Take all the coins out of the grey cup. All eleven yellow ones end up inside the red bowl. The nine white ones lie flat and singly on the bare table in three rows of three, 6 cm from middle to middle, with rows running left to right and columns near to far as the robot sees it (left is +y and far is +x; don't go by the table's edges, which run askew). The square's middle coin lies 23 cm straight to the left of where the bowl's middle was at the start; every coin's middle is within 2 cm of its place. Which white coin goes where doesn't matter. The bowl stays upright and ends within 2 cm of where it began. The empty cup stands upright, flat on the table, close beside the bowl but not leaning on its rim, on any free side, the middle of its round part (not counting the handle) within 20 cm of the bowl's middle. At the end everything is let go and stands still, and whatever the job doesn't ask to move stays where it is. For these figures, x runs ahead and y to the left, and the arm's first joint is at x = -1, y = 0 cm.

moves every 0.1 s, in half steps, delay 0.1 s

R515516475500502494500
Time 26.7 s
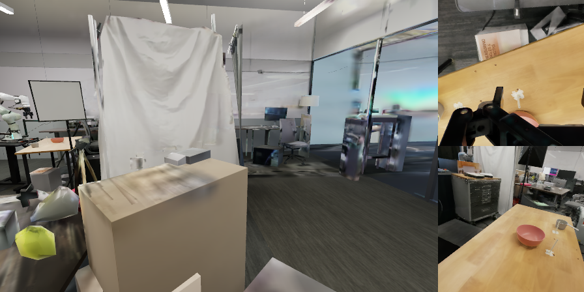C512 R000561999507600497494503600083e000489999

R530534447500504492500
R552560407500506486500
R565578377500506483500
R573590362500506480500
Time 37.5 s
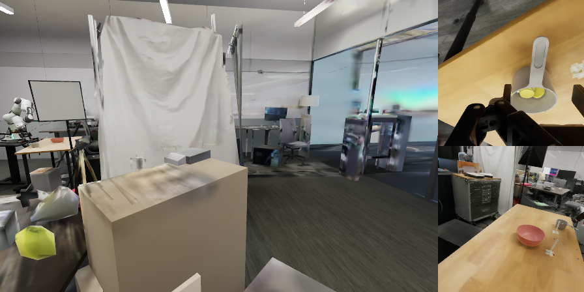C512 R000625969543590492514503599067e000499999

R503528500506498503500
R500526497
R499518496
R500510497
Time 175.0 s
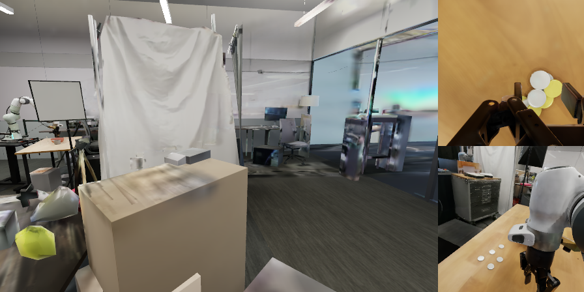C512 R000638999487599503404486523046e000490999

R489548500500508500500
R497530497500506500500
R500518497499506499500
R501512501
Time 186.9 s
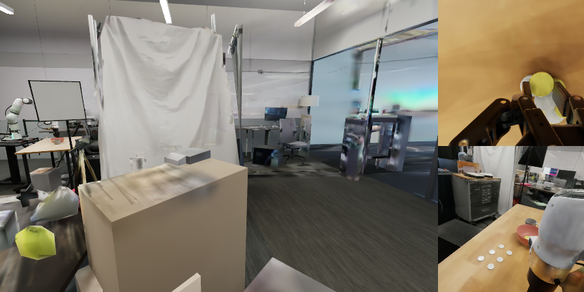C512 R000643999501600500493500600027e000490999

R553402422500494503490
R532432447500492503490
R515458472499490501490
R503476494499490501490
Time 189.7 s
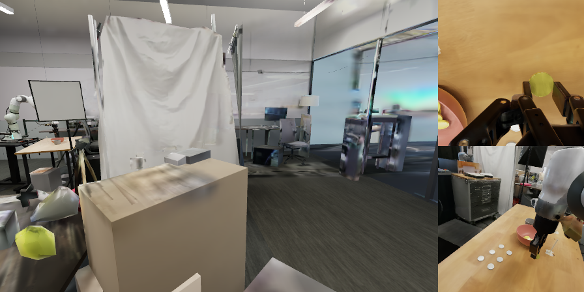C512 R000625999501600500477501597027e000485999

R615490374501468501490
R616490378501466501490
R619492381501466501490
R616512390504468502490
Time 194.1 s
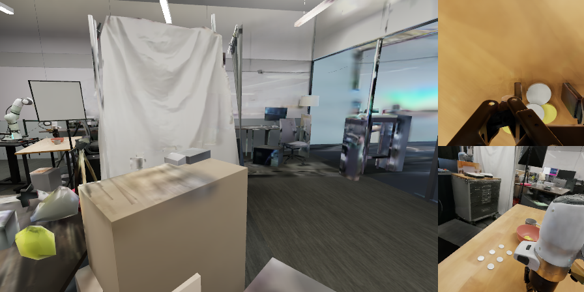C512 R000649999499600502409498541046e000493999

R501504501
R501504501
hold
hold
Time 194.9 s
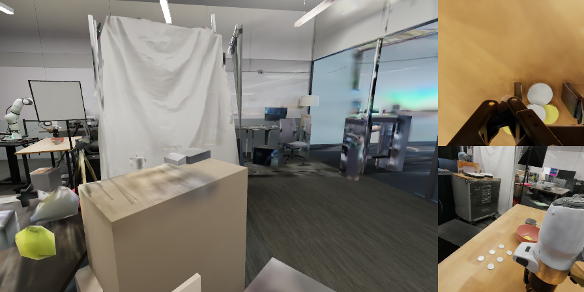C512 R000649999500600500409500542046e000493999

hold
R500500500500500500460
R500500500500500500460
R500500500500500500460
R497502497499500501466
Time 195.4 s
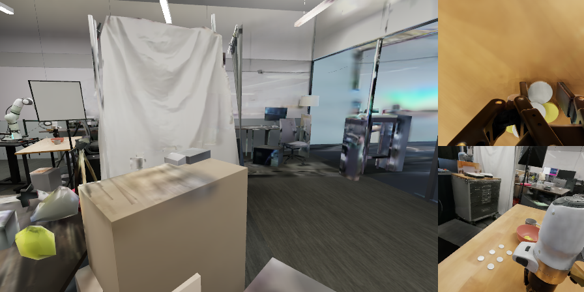C512 R000649999500600500409500542031e000493999

R499478496500500503474
R499454496500500503474
R534430501500500503474
R564410506
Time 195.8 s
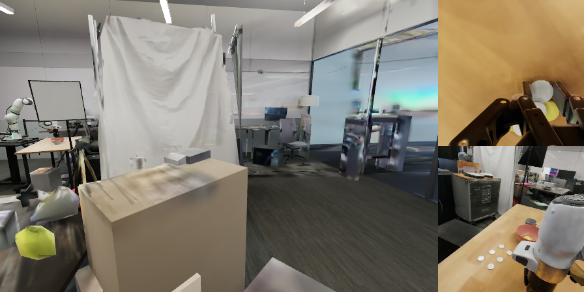C512 R000648999501600500409501542027e000493999

R594408512
R610416517
R599436517
R582454519503496506490
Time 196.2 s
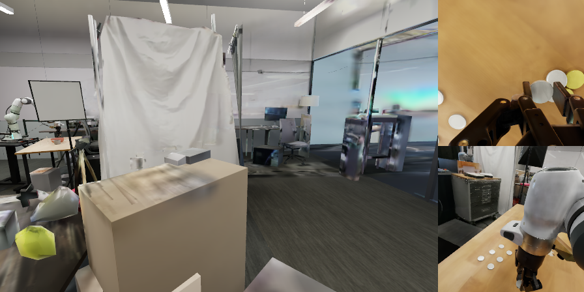C512 R000636999502600498410503544027e000491999

R546478520504496507490
R519494517504496507490
R501502516504494507490
R495502513506494506490
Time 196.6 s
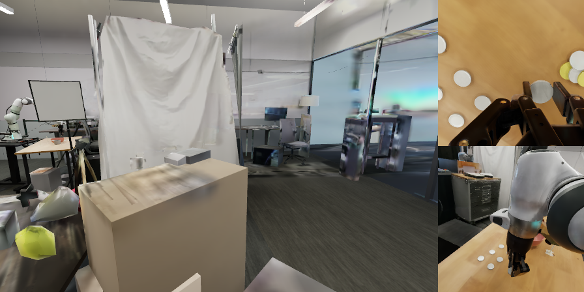C512 R000632999503600498410503544027e000493999

R494496511506494506490
R496494510506496506490
R496492507506496506490
R496494504
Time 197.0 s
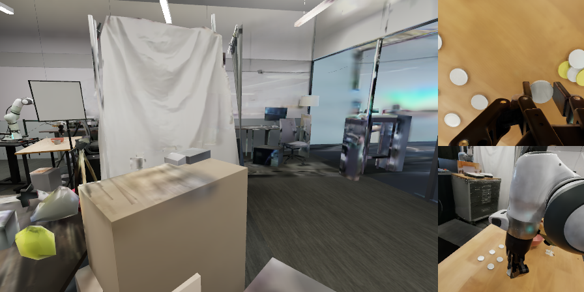C512 R000633999501600499410501543027e000493999

R497496503
hold
hold
hold
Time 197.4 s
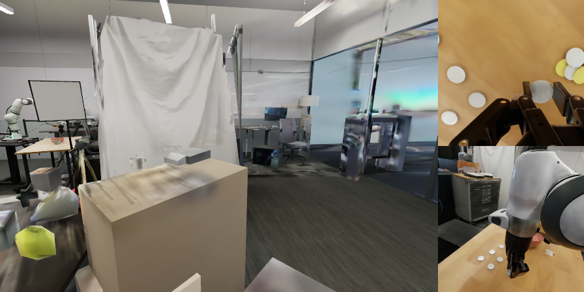C512 R000632999499600500409499542027e000493999

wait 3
R523508501
R545516504
R571544507
R587574511
R572592509
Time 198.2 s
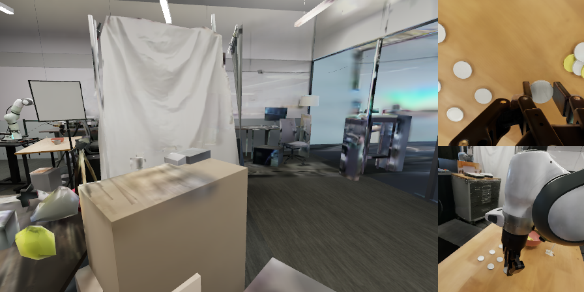C512 R000633999500600501409499542027e000496999

R554598507
R534578504
R525552503
R523530501497500494490
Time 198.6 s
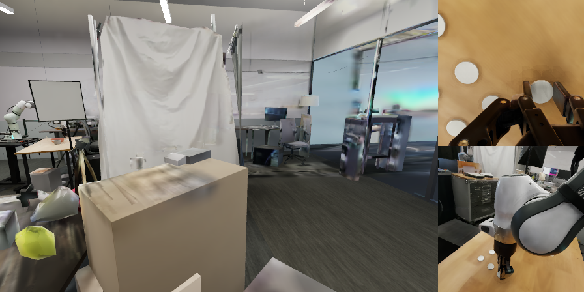C512 R000645999497600501410497543027e000506999

R521518499497500494490
R518514499497500494490
R516514499497498494490
R514514498497498494490
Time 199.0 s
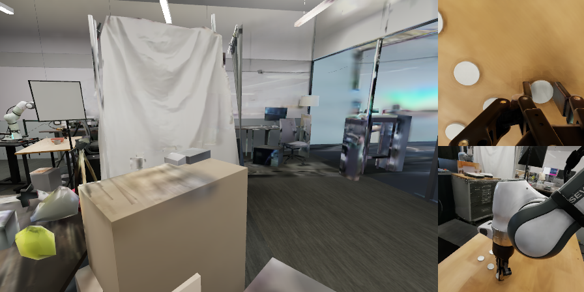C512 R000647999497600501410497543027e000508999

R513514499497498494490
R513512499497498494514
R514510498497498494514
R514508498496498493514
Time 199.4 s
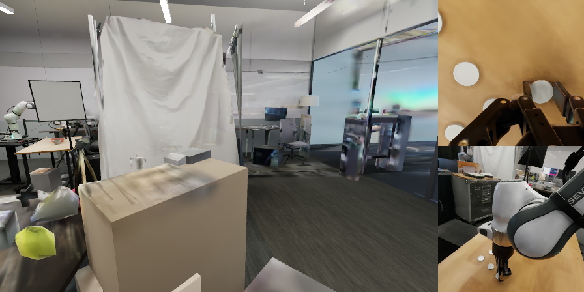C512 R000648999497600501410497543030e000508999

R511506497497498494507
R503472497
R497436497
R445424494
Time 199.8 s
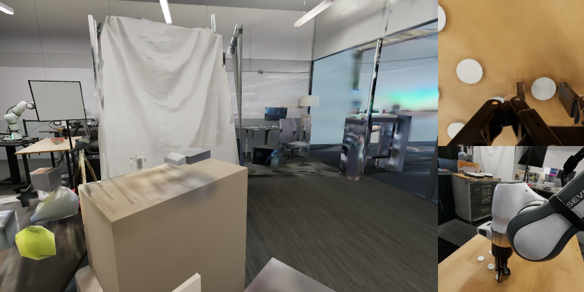C512 R000648999499600501409499542040e000508999

R387420489
R332446483496500501506
R300470481497502500506
R331508479497504500505
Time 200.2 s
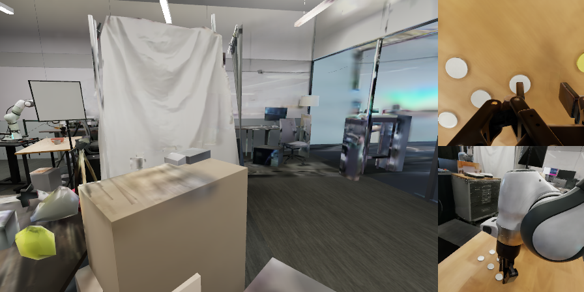C512 R000641999500600501409499540044e000500999

R370536477497506500500
R423538480497506500500
R461530482499506499500
R482518487499506499500
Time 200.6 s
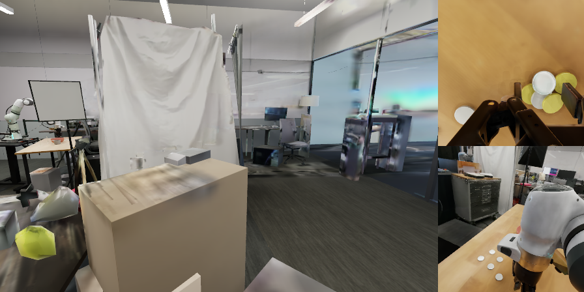C512 R000646999499600500408499540046e000495999

R492512491499506499500
R492510494
R492510497
R492506497
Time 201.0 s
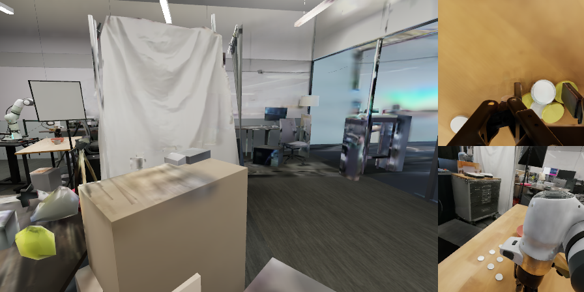C512 R000648999499600500409499541046e000496999

R493504498
R494502497
R494500497
R494500497
R494500497
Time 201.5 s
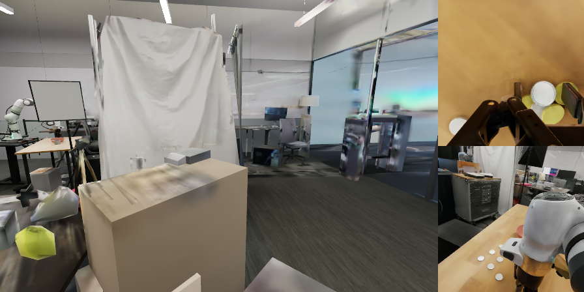C512 R000649999499600500409499541046e000496999

R494502497
R493502498
R493500498
R493500498
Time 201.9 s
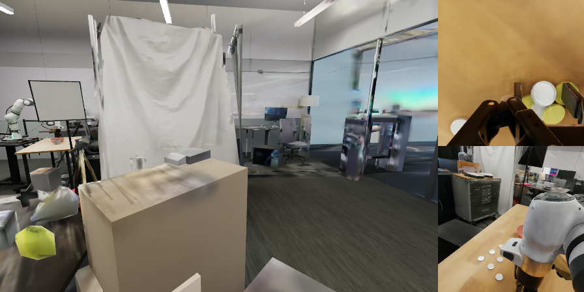C512 R000649999499600500409500542046e000496999

R493500498
R493500498
R493500498
R493500498
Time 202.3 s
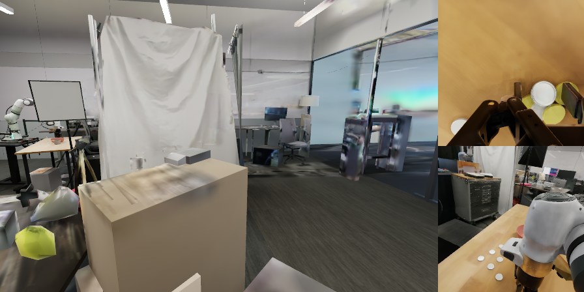C512 R000649999500600500410500543046e000496999

R493500498
R493500498
R493502498
R493496498
R494492497
R496494498500498500460
R497494500500500500460
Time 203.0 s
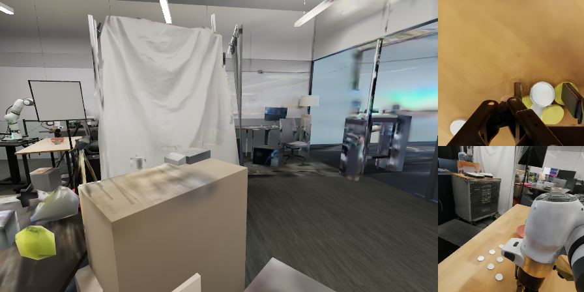C512 R000649999500600500410500543045e000496999

R500494500500500500460
R506498497500500500466
R514468495500500500474
R520436495500500500474
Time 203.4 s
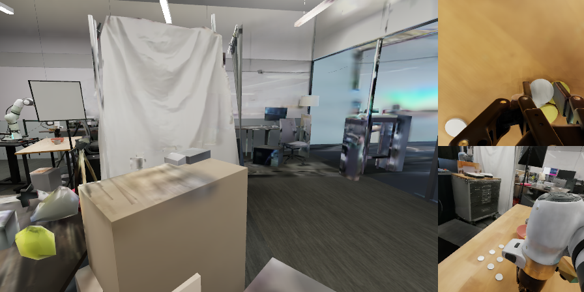C512 R000648999500600500409500542027e000495999

R562414499500500500474
R603398507
R617406513
R614426518
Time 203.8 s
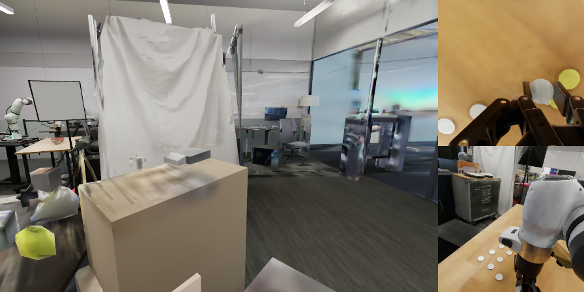C512 R000639999501600499410501544027e000493999

R575456517503496503490
R543480519504494504490
R519498520504494504490
R511504520504494504490
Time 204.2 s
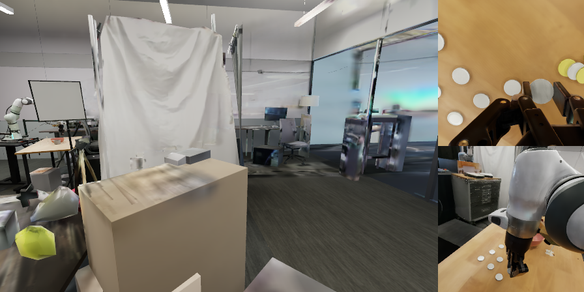C512 R000632999502600498411503545027e000493999

R511500517504494504490
R512496516504494504490
R511494514504496504490
R507496510
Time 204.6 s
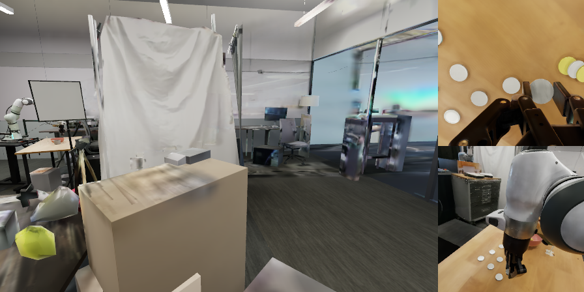C512 R000632999501600498410502543027e000494999

R503500506
hold
hold
hold
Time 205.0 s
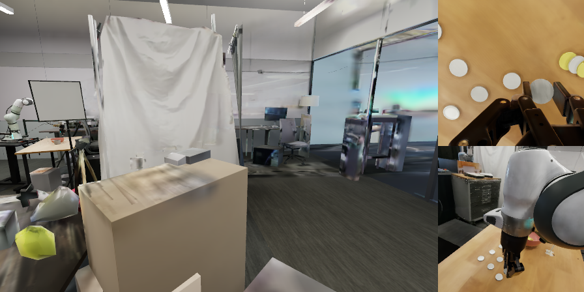C512 R000632999500600500409500542027e000495999

hold
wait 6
R516504474500512500490
R535512450500522500490
R559534417499534499490
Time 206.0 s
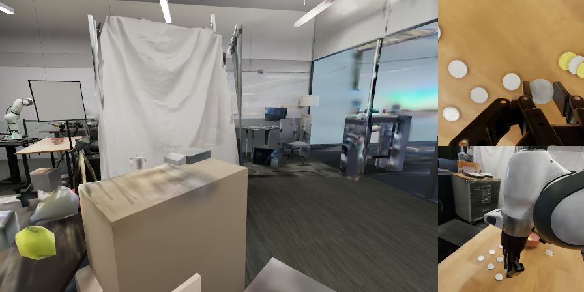C512 R000632999499600500410499544027e000495999

R576556397499544499490
R566580421499538499490
R551594455500528497490
R533578488499516496490
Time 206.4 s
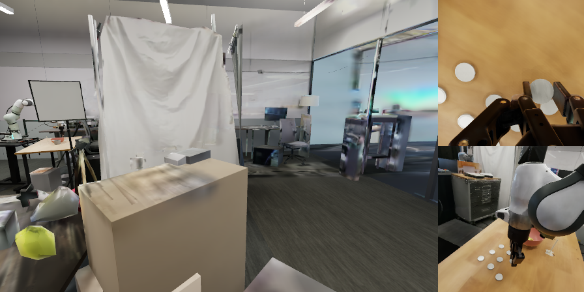C512 R000638999498600500418498558027e000499999

R521556508499510496490
R517534512500508494490
R517518509500506494490
R514512506500506494490
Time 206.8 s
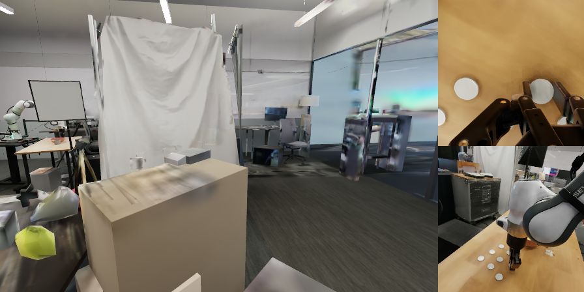C512 R000647999498600500420498561027e000504999

R511510506499506496490
R511510506499506496490
R510510504499506496490
R510508504499506496514
R510508504499506496514
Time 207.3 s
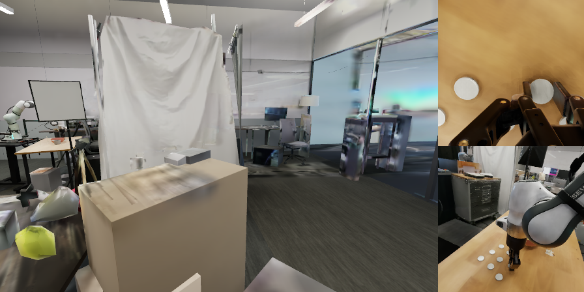C512 R000648999498600500421498561027e000505999

R510506504499504496514
R508504503499504496507
R504472502
R500438500
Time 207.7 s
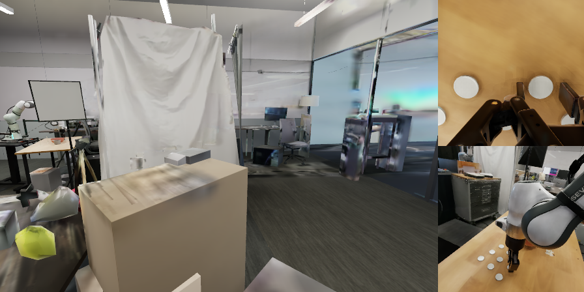C512 R000648999499600501422499562041e000505999

R456424520499510499500
R407418536497520500500
R354436553497528503500
R322456559497532503500
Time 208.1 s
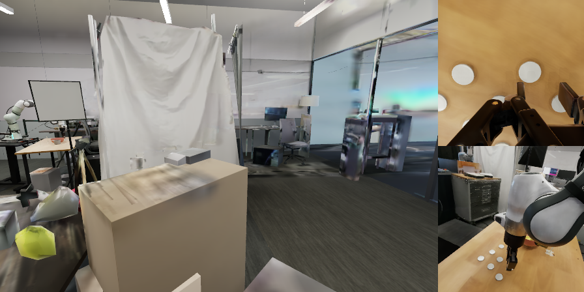C512 R000641999501600501426500567040e000501999

R315480558499534501506
R318496549499534501506
R362522526499526501505
R406542506500518500500
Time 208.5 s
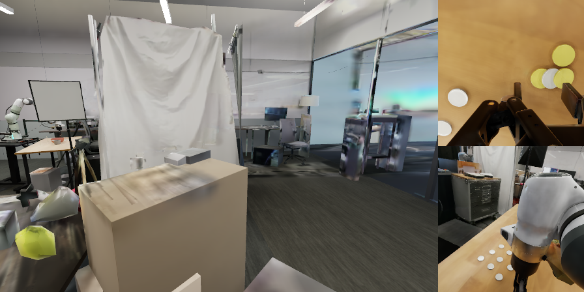C512 R000641999500600500438500579046e000493999

R451538489500510500500
R478530482
R490522484
R493516490
